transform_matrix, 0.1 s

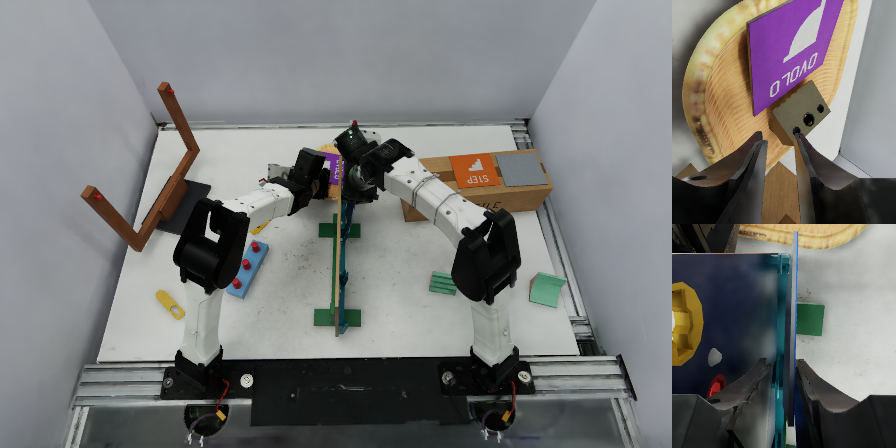R 388 -23 151, 48 15 -87, -3 -98 -18, 12. L 506 42 70, 73 -10 -68, 67 -12 73, 21. Camera -161 5 959, 51 1 -86, -1 -100 -2
right matrix: 0.878 -0.030 0.477 0.388 -0.112 -0.983 0.146 -0.023 0.465 -0.181 -0.867 0.151; gripper: 0.012
left matrix: 0.154 0.671 0.725 0.506 0.988 -0.122 -0.097 0.042 0.024 0.731 -0.682 0.070; gripper: 0.021

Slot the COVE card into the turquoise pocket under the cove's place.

right matrix: 0.870 -0.035 0.493 0.391 -0.120 -0.982 0.143 -0.022 0.479 -0.184 -0.858 0.155
left gripper: 0.022
